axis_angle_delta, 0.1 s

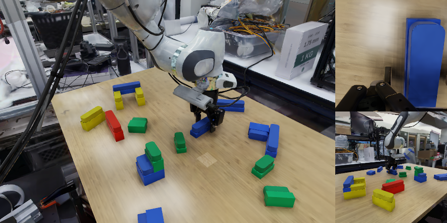R 671 84 15, 0 0 -100, -11 99 0, 65. Camera 222 -383 512, 44 71 -56, 83 -55 -5

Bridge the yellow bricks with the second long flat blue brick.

position: 0.1 0.0 0.0; rotation: 0.09 0.00 -1.00 0.5; gripper: 2.6
